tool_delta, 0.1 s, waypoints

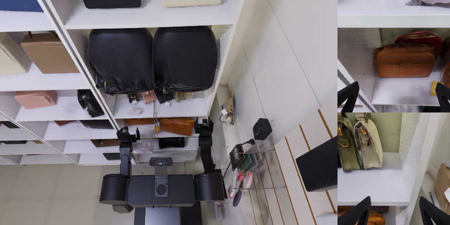R 187 1046 579, 3 12 99, 100 -6 -2, 64. L -290 1183 577, -3 34 94, 100 1 3, 99. Camera 1446, -2 86 51, 100 2 0

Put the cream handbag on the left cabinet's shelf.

R528479511513501497505 L500500500500500500499
